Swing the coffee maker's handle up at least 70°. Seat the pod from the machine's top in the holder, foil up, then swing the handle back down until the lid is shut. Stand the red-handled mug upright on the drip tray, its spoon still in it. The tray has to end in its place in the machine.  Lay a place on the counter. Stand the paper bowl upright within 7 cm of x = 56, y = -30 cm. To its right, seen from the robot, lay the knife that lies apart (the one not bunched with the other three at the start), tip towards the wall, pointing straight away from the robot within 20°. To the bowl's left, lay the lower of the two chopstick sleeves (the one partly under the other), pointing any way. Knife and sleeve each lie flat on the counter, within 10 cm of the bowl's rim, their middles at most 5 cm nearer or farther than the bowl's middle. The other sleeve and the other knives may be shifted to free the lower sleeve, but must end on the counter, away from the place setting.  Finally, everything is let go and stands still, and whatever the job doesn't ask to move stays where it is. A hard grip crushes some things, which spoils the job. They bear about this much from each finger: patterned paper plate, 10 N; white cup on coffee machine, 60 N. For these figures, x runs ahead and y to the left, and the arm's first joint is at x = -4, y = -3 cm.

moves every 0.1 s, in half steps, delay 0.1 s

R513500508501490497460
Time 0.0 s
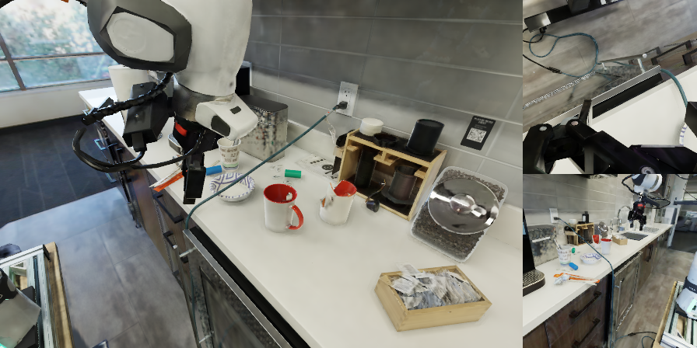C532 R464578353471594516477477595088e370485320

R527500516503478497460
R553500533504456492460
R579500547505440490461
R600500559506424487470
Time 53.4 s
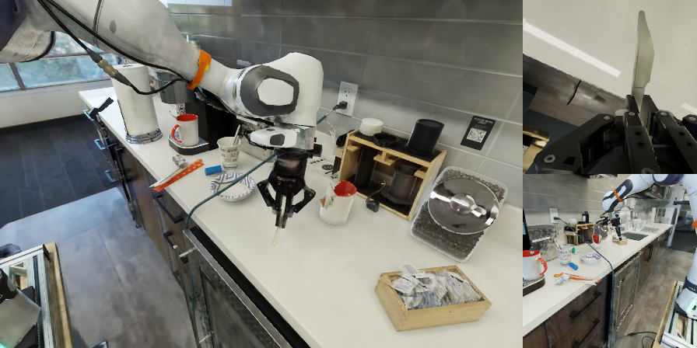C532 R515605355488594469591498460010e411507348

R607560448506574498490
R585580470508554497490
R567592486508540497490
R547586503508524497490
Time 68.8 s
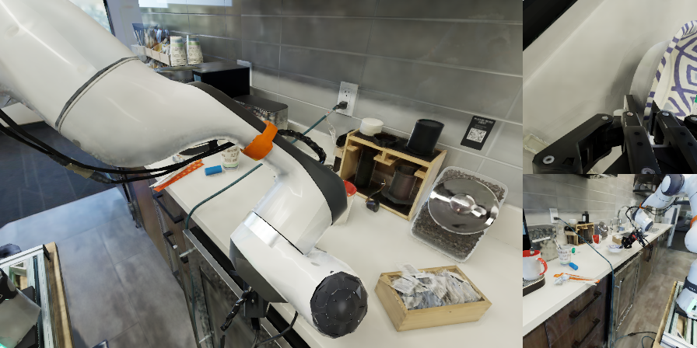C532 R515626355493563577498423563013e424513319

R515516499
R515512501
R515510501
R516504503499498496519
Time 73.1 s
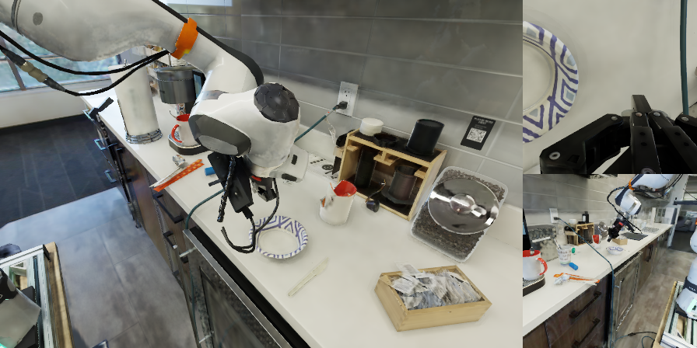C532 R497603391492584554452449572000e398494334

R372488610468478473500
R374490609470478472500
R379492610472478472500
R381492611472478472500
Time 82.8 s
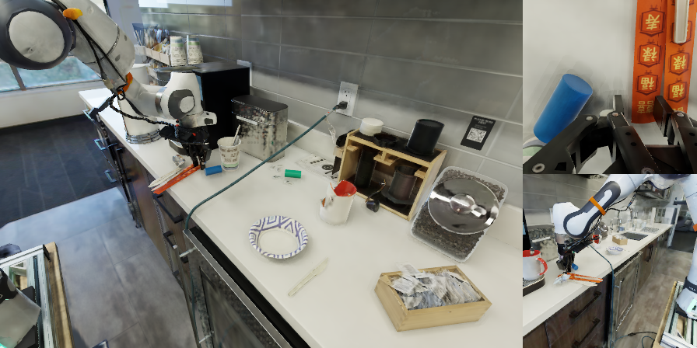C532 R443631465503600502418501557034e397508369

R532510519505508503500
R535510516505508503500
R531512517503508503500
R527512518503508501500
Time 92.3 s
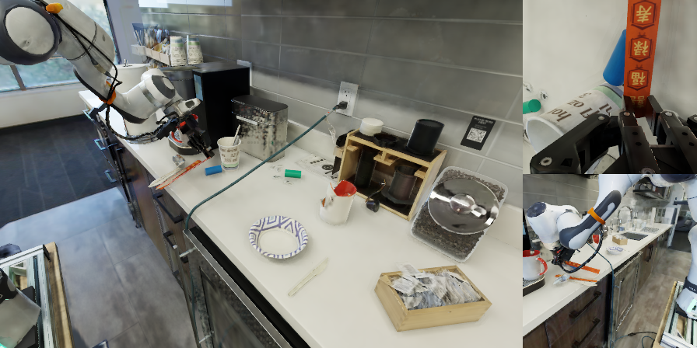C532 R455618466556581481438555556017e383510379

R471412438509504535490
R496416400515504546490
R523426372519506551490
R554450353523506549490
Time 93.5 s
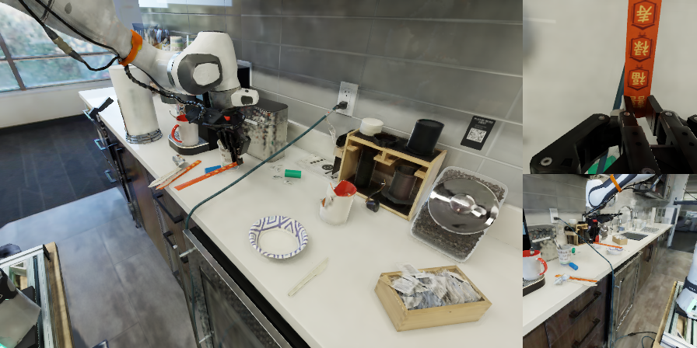C532 R487600418512599500433508574017e391494348

R643534429512506511490
R640574460509504509490
R637608486505502509490
R610626514502500506490
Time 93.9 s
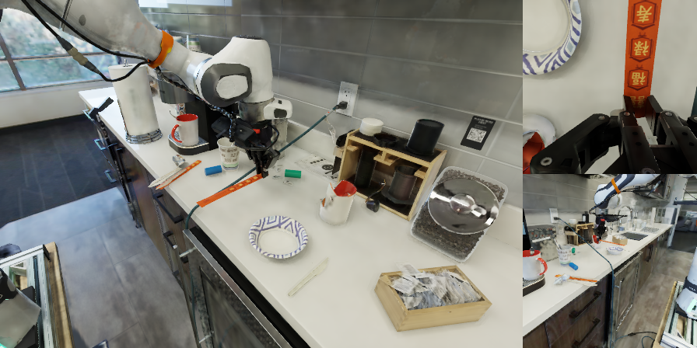C532 R506603404509599506437501577017e400498348

R586630530
R560612535
R540590531
R527560525
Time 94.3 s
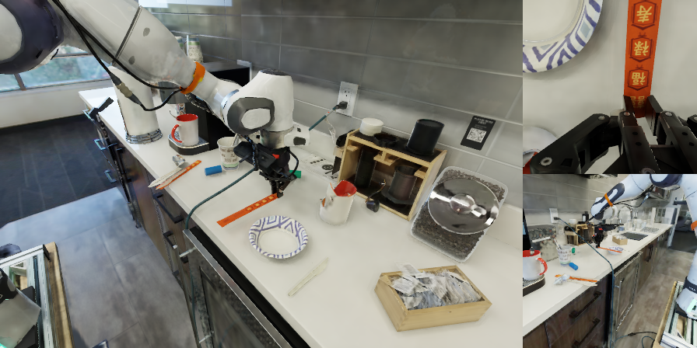C532 R516620405506600505437500578017e411509353

R520540521504496501490
R516528518506496500490
R513524515506496500490
R513524513
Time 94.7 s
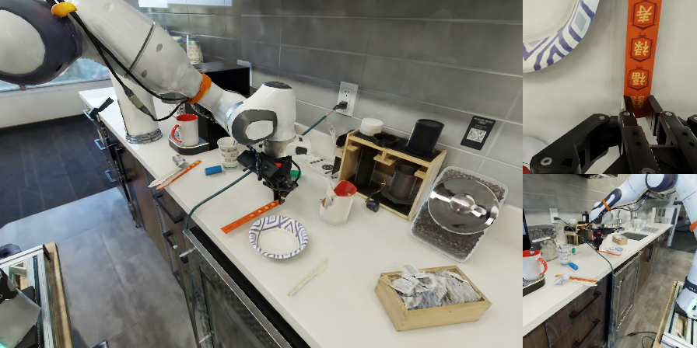C532 R517626406506600505437500578017e414512355

R512526511
R512526511
R512524511
R512520511
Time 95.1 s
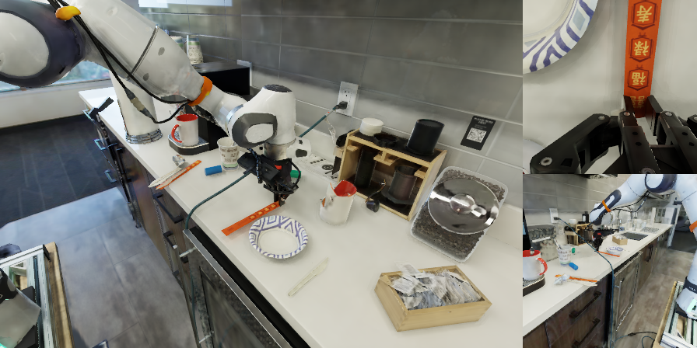C532 R517628406506600505437500578017e415513356

R512516511
R512512511504498499517
R510512511504498499517
R509510509502498499517
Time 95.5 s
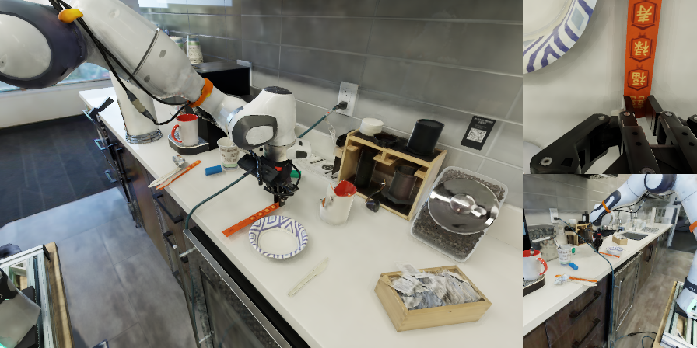C532 R518629406506600506437500578021e415514356

R508508506502498499509
R506506504
R504502501
hold
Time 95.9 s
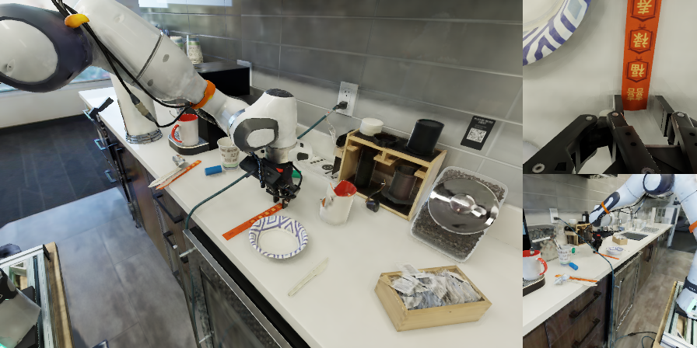C532 R519630408507600507436499577034e416515357

R499498498
R499496496
R499498496
R497498497
R497498497
R497498497
R497498497
R497498499
R496498499
R496498499
R496498499
R496498499
R496498499
R496498499
R496498499
R496498499
R496498499
R496476499
R497452499
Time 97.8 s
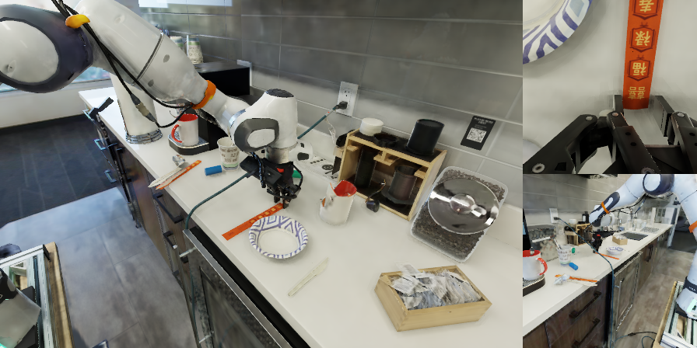C532 R519630408507600507436499577034e416515357

R496424495
R495406491
R493386479
R492374469
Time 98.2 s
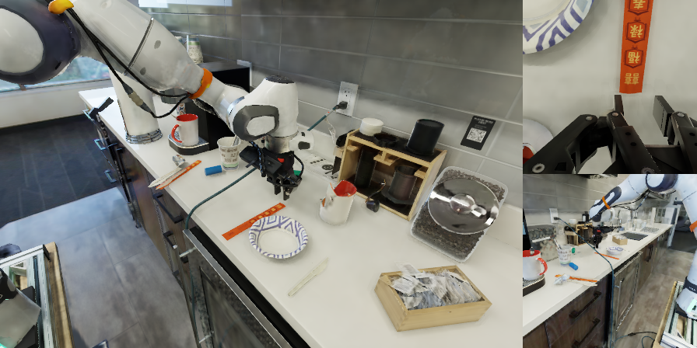C532 R519620408507599508436499577034e413511355

R491368459
R489366453
R490392457
R492418465
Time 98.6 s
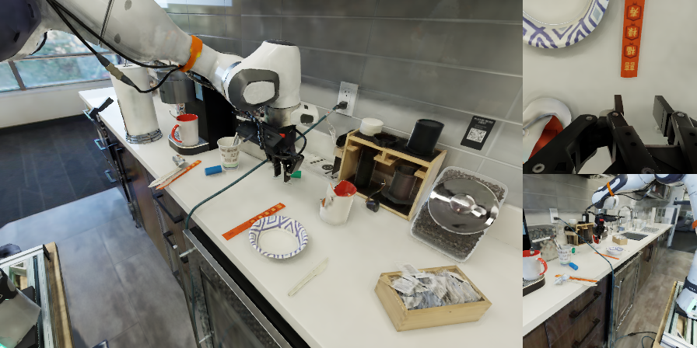C532 R518601403507599509437498577034e407504350

R498456475
R501486483494500502500
R504502486494500502500
R506508487494500502500
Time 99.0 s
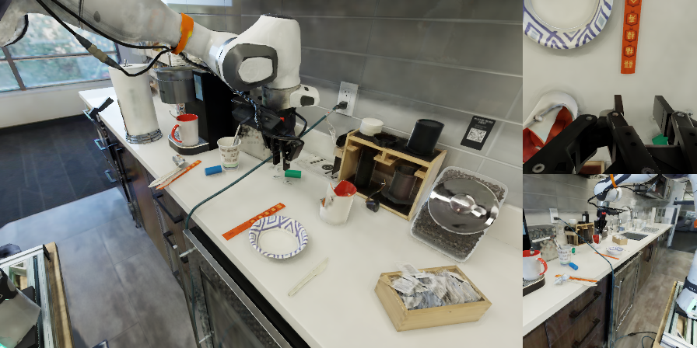C532 R516592401507599509437497577034e404501348

R507508489
R509506489
R510506492
R509504497
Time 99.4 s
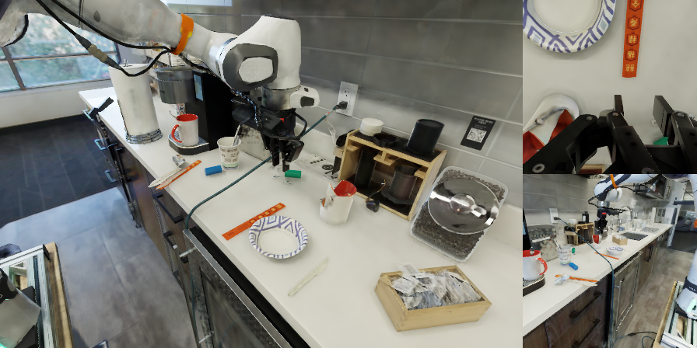C532 R516592400506599508436498577034e404501348

R509504501
R508502506
R506500506
R504498507
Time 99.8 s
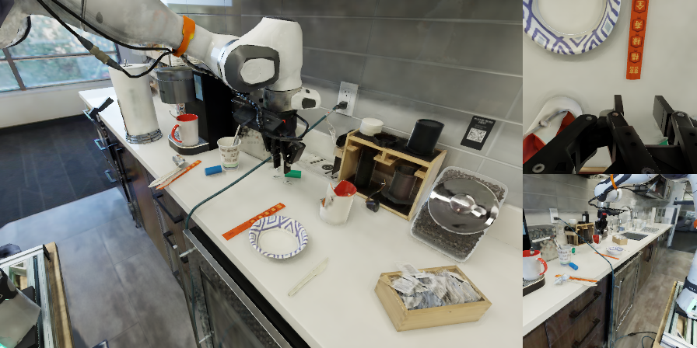C532 R517593399506600507436499577034e405501348

R501498504
hold
hold
hold
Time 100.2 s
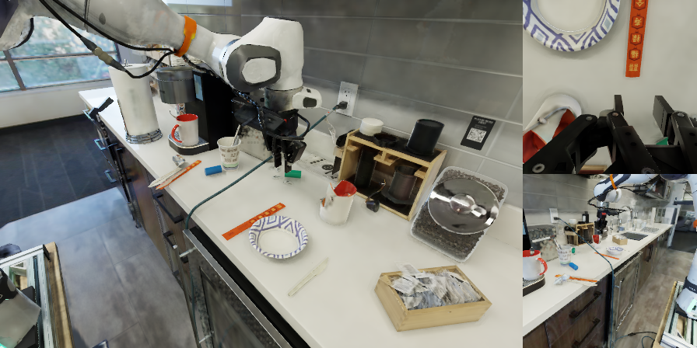C532 R518593400506600507436499577034e405502348

hold
hold
hold
hold
hold
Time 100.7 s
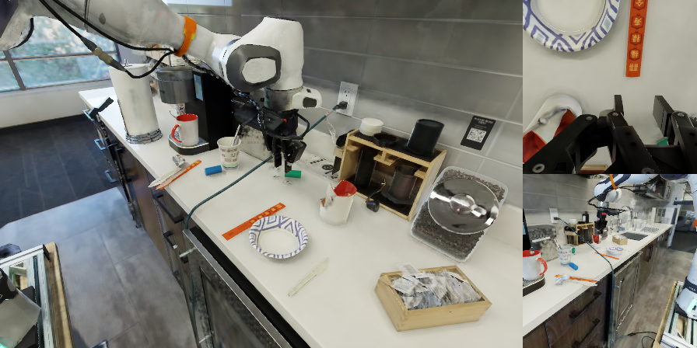C532 R518593400506600507437499577034e405502348

hold
hold
hold
hold
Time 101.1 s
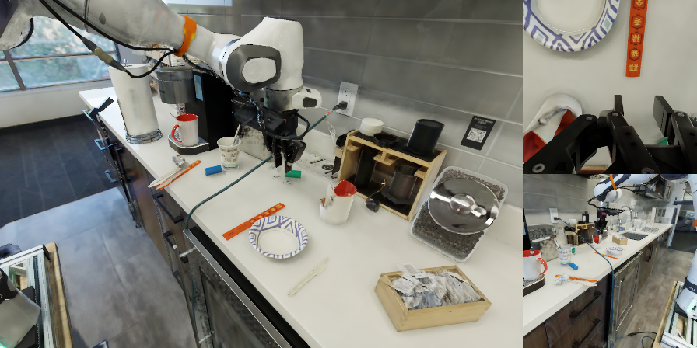C532 R518593400506600507437499577034e405502348

hold
hold
hold
hold
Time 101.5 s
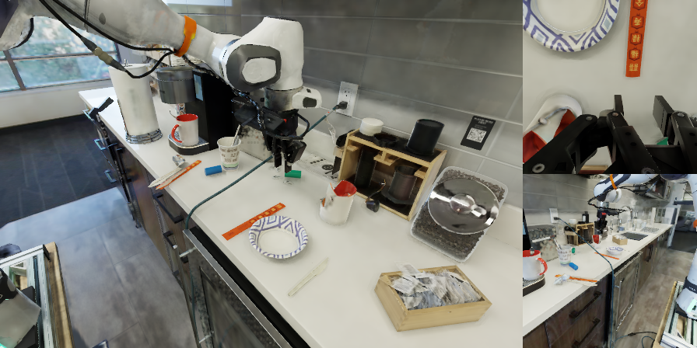C532 R518593400506600507437499577034e405502348

done
